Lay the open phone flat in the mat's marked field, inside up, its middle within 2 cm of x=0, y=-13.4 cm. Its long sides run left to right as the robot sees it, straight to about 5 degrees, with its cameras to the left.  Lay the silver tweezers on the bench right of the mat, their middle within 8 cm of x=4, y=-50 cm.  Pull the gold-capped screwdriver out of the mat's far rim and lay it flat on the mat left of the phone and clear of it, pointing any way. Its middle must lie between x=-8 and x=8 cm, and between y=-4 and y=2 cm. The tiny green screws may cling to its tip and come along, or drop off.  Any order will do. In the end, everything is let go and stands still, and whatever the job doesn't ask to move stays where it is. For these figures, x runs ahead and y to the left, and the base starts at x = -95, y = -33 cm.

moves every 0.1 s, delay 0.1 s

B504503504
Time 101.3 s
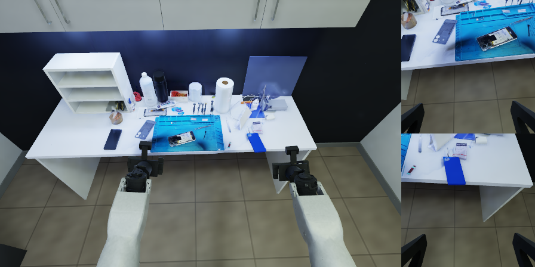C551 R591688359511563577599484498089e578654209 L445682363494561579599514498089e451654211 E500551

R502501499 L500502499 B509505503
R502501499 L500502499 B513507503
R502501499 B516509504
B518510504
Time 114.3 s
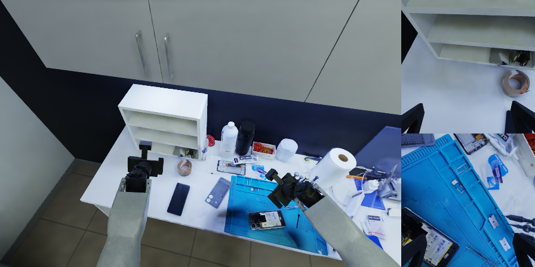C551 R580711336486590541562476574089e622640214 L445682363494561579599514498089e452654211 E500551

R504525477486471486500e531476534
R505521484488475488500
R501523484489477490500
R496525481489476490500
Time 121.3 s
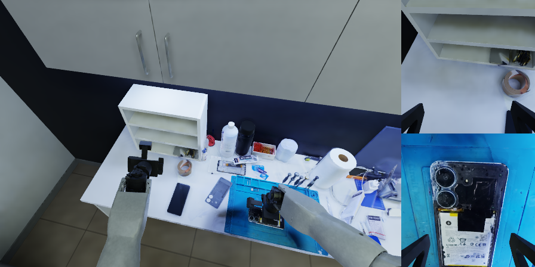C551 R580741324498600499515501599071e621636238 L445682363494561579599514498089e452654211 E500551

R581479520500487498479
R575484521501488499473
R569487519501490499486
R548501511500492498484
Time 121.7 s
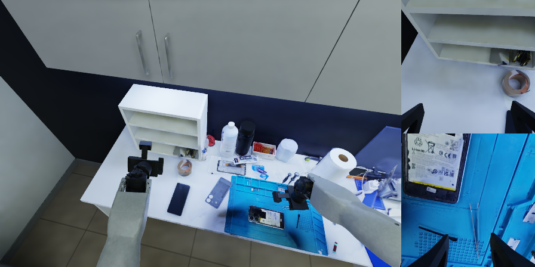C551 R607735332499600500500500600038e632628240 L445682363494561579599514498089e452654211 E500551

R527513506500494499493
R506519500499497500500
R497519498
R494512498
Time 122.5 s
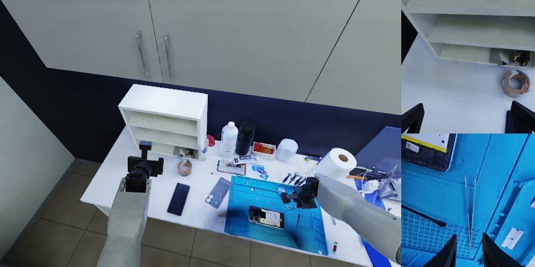C551 R615741333500600499494501600026e630628244 L445682363494561579599514498089e452654211 E500551

R502499500
R502499500
hold
hold
hold
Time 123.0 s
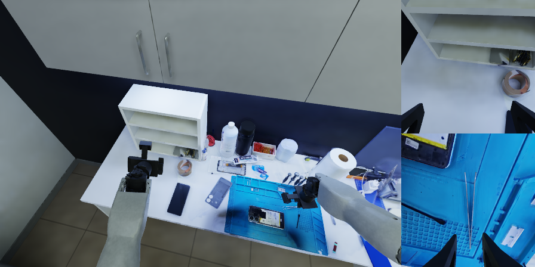C551 R616741333500600499494501600026e630628244 L445682363494561579599514498089e452654211 E500551

hold
R502511501
R503522503
R503525502
R492522500
R491515500
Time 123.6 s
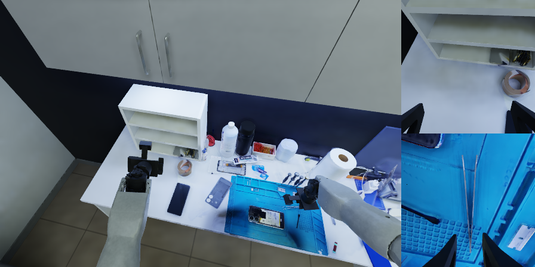C551 R620749334501600499494501600026e626630246 L445682363494561579599514498089e452654211 E500551

R494510501
R498504502
R499502500
R498501500500499500474
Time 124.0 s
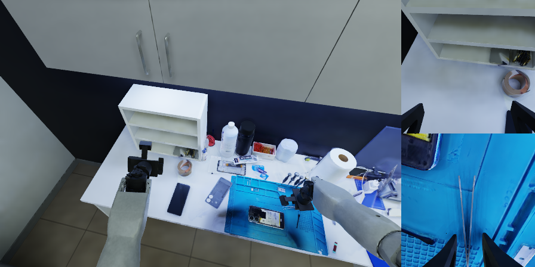C551 R617751334500600500494500600026e623631248 L445682363494561579599514498089e452654211 E500551

R499501500500500500474
R499501499500500500487
R499501499500500500494
R499500500500500500494
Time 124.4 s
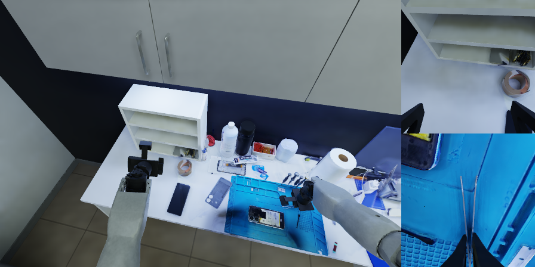C551 R617751334500600500493500600006e623631248 L445682363494561579599514498089e452654211 E500551

R499500500500500500494
R499492499
R499484498
R501480499
R505484497
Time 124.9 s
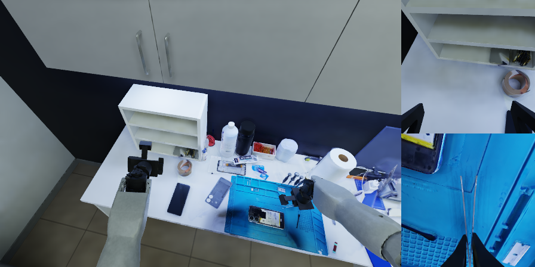C551 R616748335500600500492500600006e625630247 L445682363494561579599514498089e452654211 E500551

R504491497
R502497497
R500500498
R500501498
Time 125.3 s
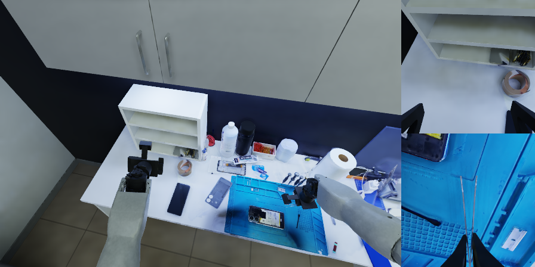C551 R618744334501600500492500600006e629628245 L445682363494561579599514498089e452654211 E500551

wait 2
R510500491500502501494
R520499484500503500494
R539500470499505499494
R554500462499508499494
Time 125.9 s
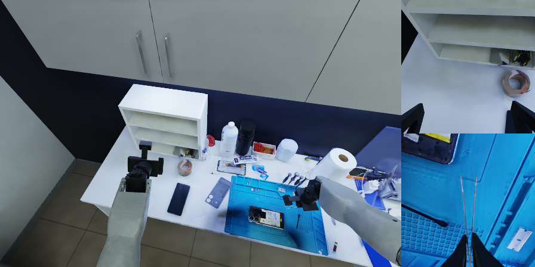C551 R619744331499600500494500600006e632627242 L445682363494561579599514498089e452654211 E500551

R565500456499509499494
R567500453499508498494
R563499452499508498494
R559499454499508499494
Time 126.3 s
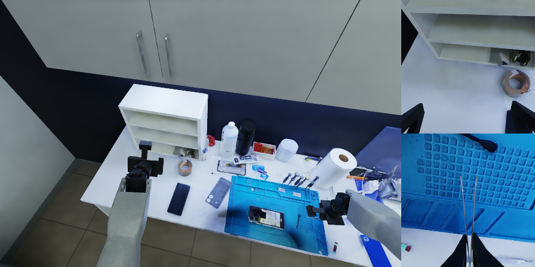C551 R643744315500600499507500600006e642622230 L445682363494561579599514498089e452654211 E500551

R553502459500507500494
R550506462500506500494
R531514476499504499494
R514522487
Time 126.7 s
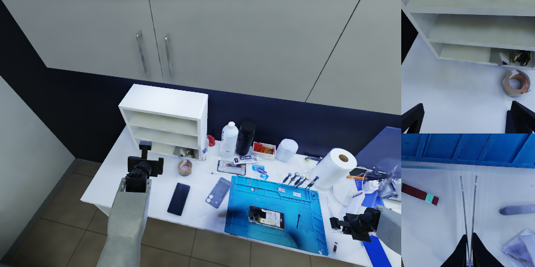C551 R662745301500600500517500599006e648617222 L445682363494561579599514498089e452654211 E500551

R497522500
R489517507
R492509506
R498502504
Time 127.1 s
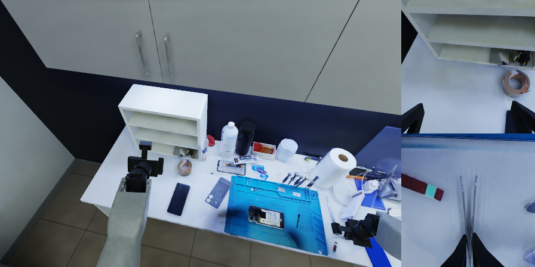C551 R663752300500600499518501598006e645621224 L445682363494561579599514498089e452654211 E500551

R500501501501499500516
R500501500500499500516
R500501500500499500514
hold
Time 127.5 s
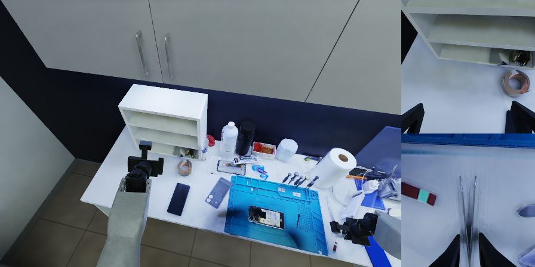C551 R663752300500600500518500598020e644621224 L445682363494561579599514498089e452654211 E500551

hold
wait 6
R499487501
R499475501
R492459511500499498500
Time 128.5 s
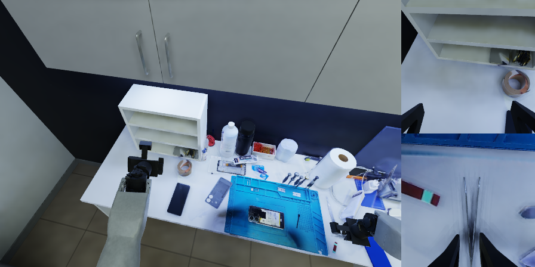C551 R661749300499600500516500599020e647619223 L445682363494561579599514498089e452654211 E500551

R490449520500499495500
R478448534500497493500
R469450544501495492500
R464453551501495492500
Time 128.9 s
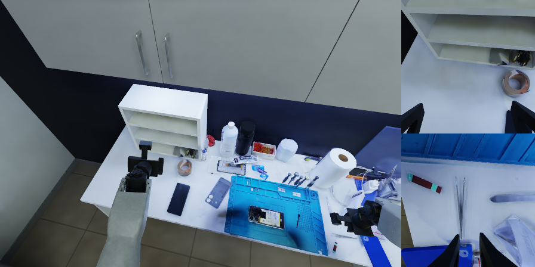C551 R658732307508600498514501599020e653612222 L445682363494561579599514498089e452654211 E500551

R460455551501496493500
R464460556501496493500
R465463560501496493500
R466471562502496493510
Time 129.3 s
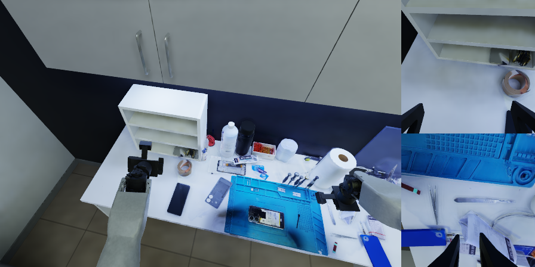C551 R644715327521598497507502600020e650612234 L445682363494561579599514498089e452654211 E500551

R475481547502497495510
R479485546501498495506
R488492528500499497500
R488493538500499496505
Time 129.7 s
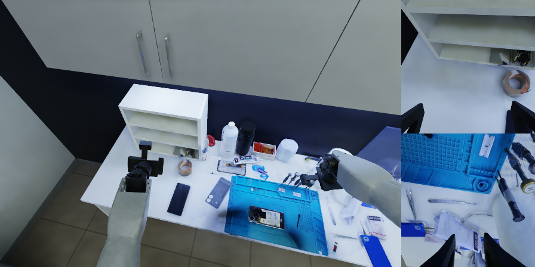C551 R637710343529596498503501600029e642615248 L445682363494561579599514498089e452654211 E500551

R480492550500497495505
R482500546501498496505
R481510532502498499500
R490516511
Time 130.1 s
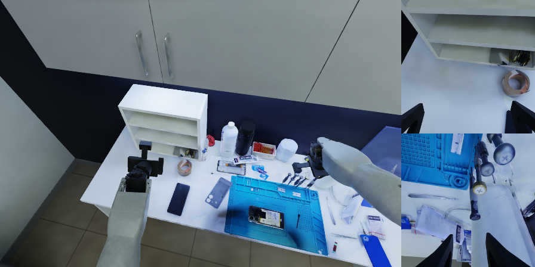C551 R632708358533594500501500600034e633617258 L445682363494561579599514498089e452654211 E500551

R499520497
R502511496
R501504499
hold
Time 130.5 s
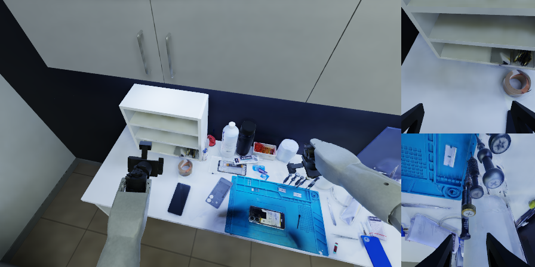C551 R630714359534594500500500600034e629619261 L445682363494561579599514498089e452654211 E500551

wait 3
R498509499
R496518499
R495521498
R492519498
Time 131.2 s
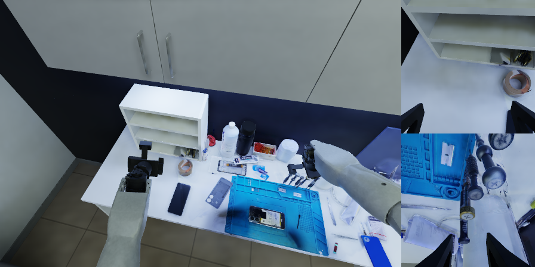C551 R631718359534594500501500600034e627620261 L445682363494561579599514498089e452654211 E500551

R495517498
R498515499
R499509498
R498504499
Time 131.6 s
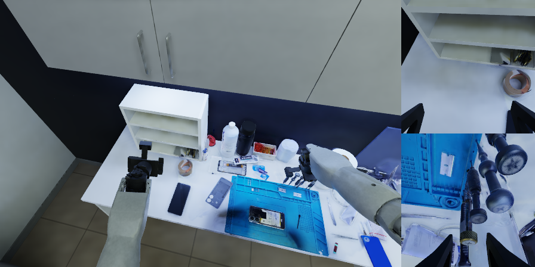C551 R630723359534594500501500600034e623622262 L445682363494561579599514498089e452654211 E500551

R499501499500500500472
R498500500500500500472
R498501500500500500484
R499501499500500500491
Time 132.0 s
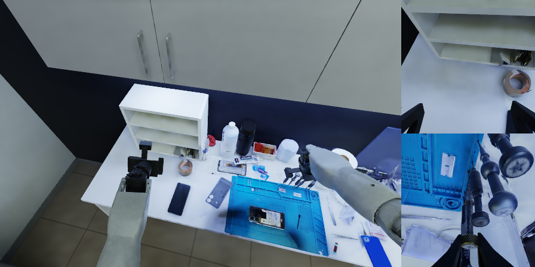C551 R630723358534594500501500600016e623622262 L445682363494561579599514498089e452654211 E500551

R498500500500500500491
R499500500500500500491
R500496499
R500491498
R502485496
R503481493
